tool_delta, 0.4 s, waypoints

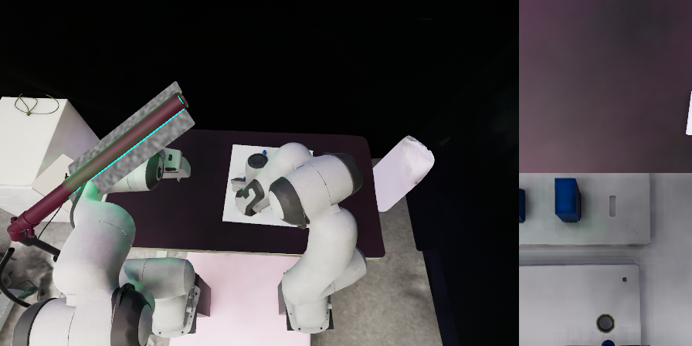R 13 1178 514, 0 100 0, 100 0 -8, 11. L -309 937 462, 2 100 0, 100 -2 4, 78. Camera 1236, 2 89 46, 100 -2 0

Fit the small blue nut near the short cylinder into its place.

R504500504500500499489
